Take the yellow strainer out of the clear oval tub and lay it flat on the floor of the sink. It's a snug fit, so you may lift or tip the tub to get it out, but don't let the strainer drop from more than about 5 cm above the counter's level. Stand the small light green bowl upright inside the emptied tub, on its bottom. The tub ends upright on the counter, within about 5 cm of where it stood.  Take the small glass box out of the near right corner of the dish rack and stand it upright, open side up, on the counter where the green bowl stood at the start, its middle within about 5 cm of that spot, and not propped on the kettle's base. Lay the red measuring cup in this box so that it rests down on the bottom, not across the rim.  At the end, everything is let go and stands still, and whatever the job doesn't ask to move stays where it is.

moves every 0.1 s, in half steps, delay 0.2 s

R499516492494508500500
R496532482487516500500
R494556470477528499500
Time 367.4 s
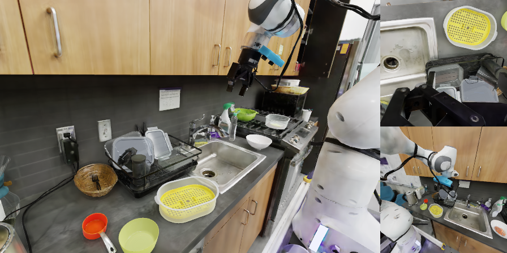C519 R543532430474596495428477434088e614447327

R491572461471536501500
R491582459466542501494
R491586459466544501494
R490586463466546501492
R490584463466548501500
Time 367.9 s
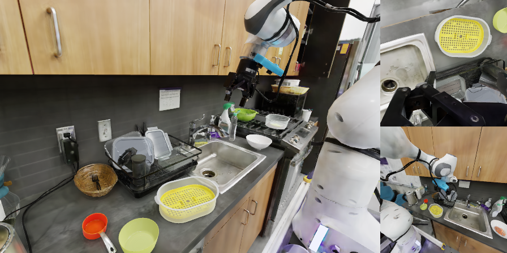C519 R541544422473595483417468454082e611445330

R491582465465548501493
R491580465465548501500
R491578467466548501493
R489576468466548499500
R489574468466548499493
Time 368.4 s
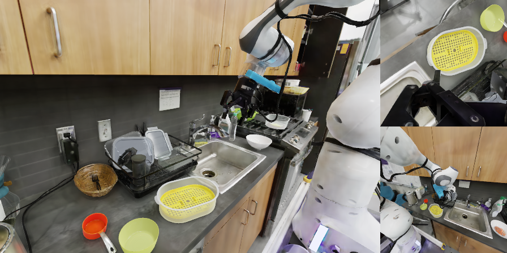C519 R540559415466589470409461486074e605444337

R488574470466548499500
R488574470466548499493
R488572470466548499500
R488572470465548497493
R486572471465546497500
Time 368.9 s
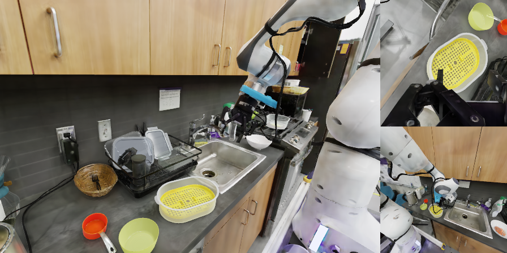C519 R538572408456581462410462521063e598443345

R486572471465546497493
R487574473465546497500
R487574473463546496493
R487574473463546496500
R487574473463544496494
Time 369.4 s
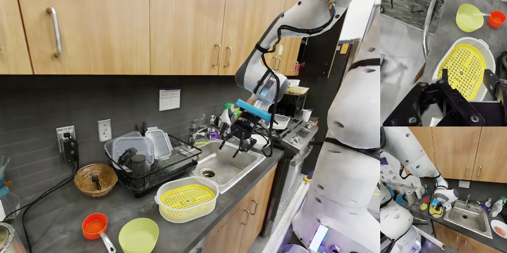C519 R535584402445572458421470553055e589444356

R486574469463544496500
R481576468461544498500
R479580467461542498500
R475582468468536498500
R472580471475528500500
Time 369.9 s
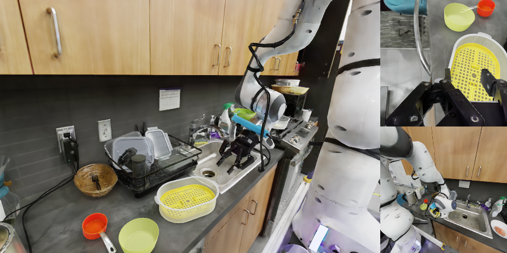C519 R532597396433563460440487579048e576449368

R472570480481520500500
R475560487485516501500
R480544496490512501500
R481534500494508502500
R482526502497506503500
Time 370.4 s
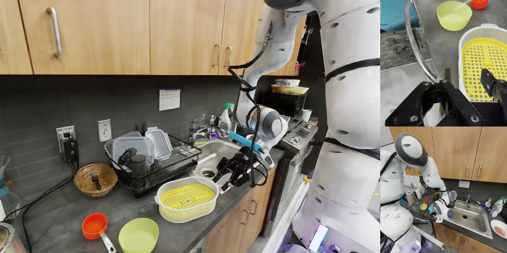C519 R528610390429559462452499588048e564456378

R482520502
R484518501
R485518501
R485518501
R485516499
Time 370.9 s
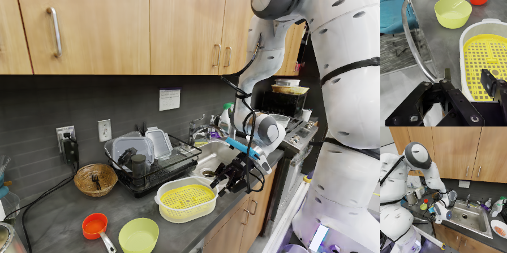C519 R526614389428558462454501589048e559460382

R487512500
R491506503
R491502505
R492500507
R491498505
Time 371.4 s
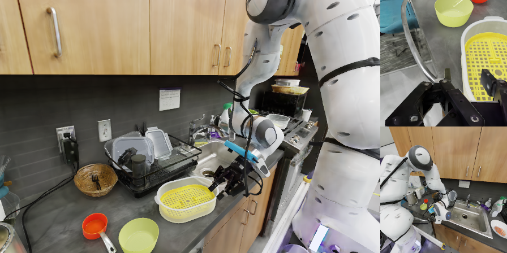C519 R525616389428558462454501589048e557462383

R493498504
R495498504
hold
hold
hold
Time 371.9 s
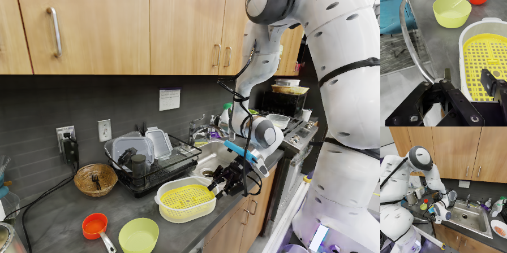C519 R524616389427558463454500589048e557463383

hold
hold
hold
R487516494498502501500
R476534491
R468550485
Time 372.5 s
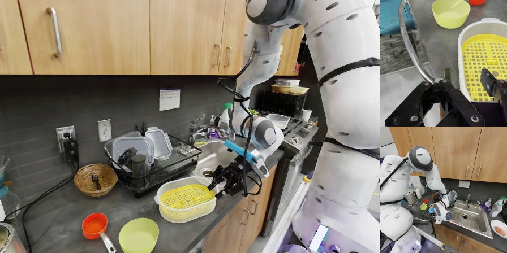C519 R524616389427557463455500589048e556464384

R463560485
R466560486499500498500
R468558487
R480542492
R490526495
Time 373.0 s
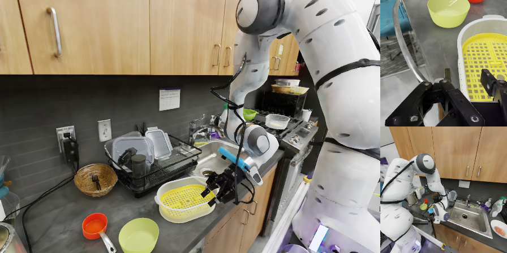C519 R517624387426556464457500590048e551469387

R497514499499498498460
R499506498501500497460
R499502498501500497460
R499502496501498497464
R501504496499498498474
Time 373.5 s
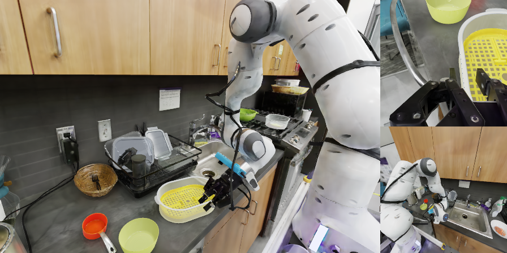C519 R515628387426557464457500590026e548473389

R501504497499498498484
R502504499499500498494
R504506501
R509482503497502499500
R515458506496504499500
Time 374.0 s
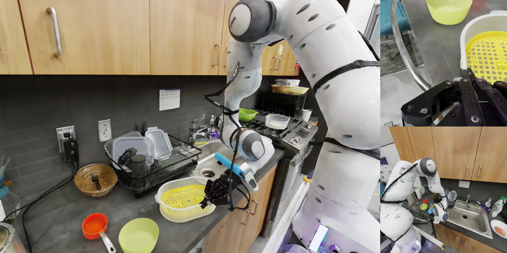C519 R515628386426557464456500590004e548473389

R528430514485510501496
R537404517477516501496
R538396519474518504496
R535400518475520506497
R524422509481514506496
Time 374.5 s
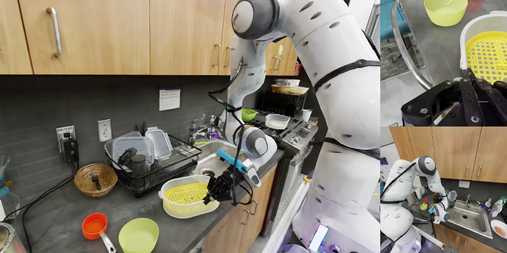C519 R518622389425555464461506592004e551470388

R516442499487508504497
R508458491491504503497
R502468487492500503497
R503470489492500503497
R503472491494500502497
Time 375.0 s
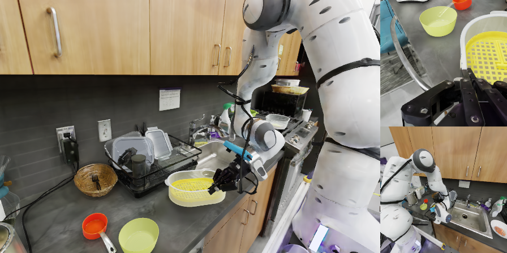C519 R521616391422552466467511594004e557465387

R503474495
R502478499
R503486501
R503494501
hold
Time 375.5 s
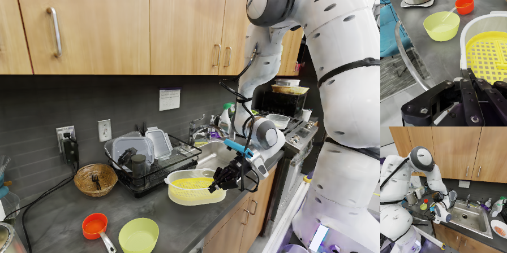C519 R521612390421550464466513593004e559463385

R502506499
R500508500
R501508502
R501508502
R501508502
R501508502
R501508502
R501508502
R501508502
R501506502
R501506502
hold
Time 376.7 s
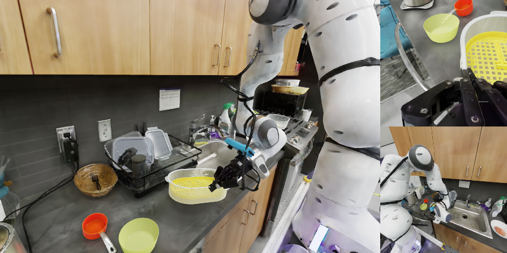C519 R522612390421550465467514593004e560462385

hold
hold
hold
hold
hold
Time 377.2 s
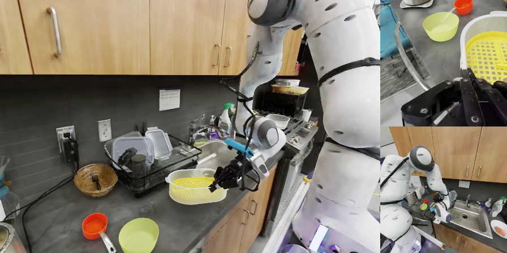C519 R522612390421550465467514593004e560463386

R511480509491506503497
R525464517480512504497
R545440534468520504497
R559420552458528508497
R569408568453534509497
R573402575451536510497
R569410574453532509497
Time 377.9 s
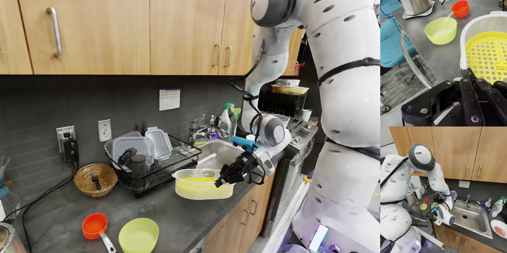C519 R530606395418544464475530592004e565462388

R561420570456528508497
R550432561460524507497
R548440562462520506497
R550446563462520506497
R553452565462518506497
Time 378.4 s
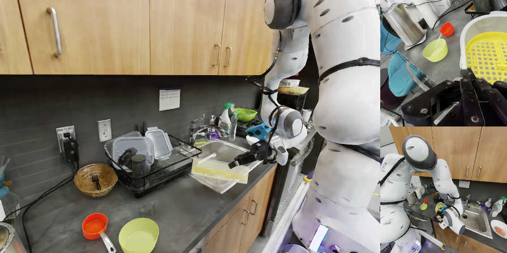C519 R542594408411533470490551585004e575461391

R559458569462520506497
R560464573462520506497
R559468571462518506497
R556472574460518505497
R556474579460518505497
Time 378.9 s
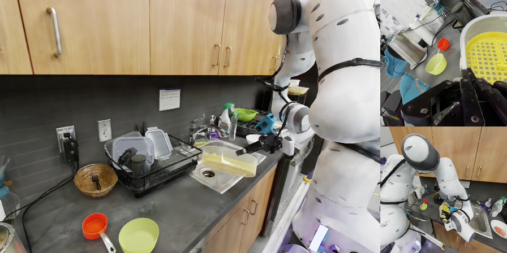C519 R552587421406526476500567574004e580464395

R550478576462518506497
R546482582462518506497
R540486590460520505497
R531488587462520506497
R519492595462522506497
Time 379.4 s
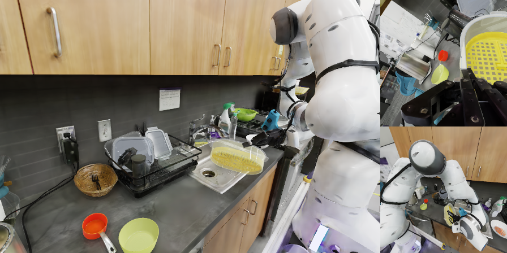C519 R562584434404521481507582557004e584469401

R510496600460522507497
R504498594465520508497
R492504595465520508497
R482510597463522508497
R480510587467520509497
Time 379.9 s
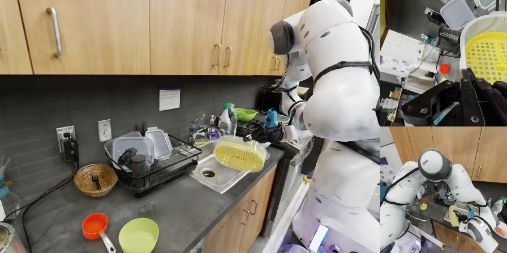C519 R564585449403519488514592537004e586475406

R471516583468520511497
R464522583470520510497
R454530585470522510497
R449538582470522510497
R443546576472522511497
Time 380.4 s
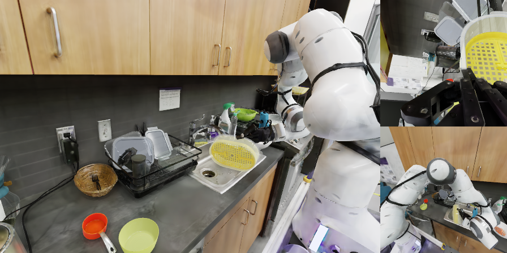C519 R558589463401516496515597517004e584482410

R441550570475522513497
R442556566477522514497
R445560563479522513497
R450562565480522515497
R454564566480522515497
